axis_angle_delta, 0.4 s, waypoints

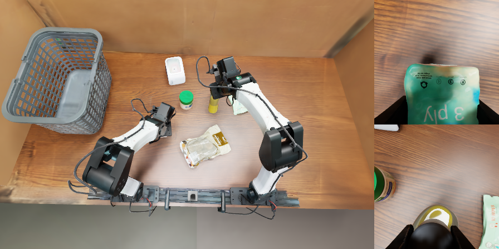R 435 -87 161, 43 17 -89, 35 -94 -1, 32. L 290 162 42, 32 9 -94, 12 -99 -5, 52. Camera -41 38 943, 37 0 -93, 2 -100 1

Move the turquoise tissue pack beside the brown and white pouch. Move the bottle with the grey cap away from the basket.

right position: 1.4 -6.4 6.2; rotation: 0.17 -0.73 -0.67 7.9; gripper: 2.5
left position: 1.5 -7.4 2.4; rotation: -0.31 -0.45 -0.84 5.7; gripper: 4.5
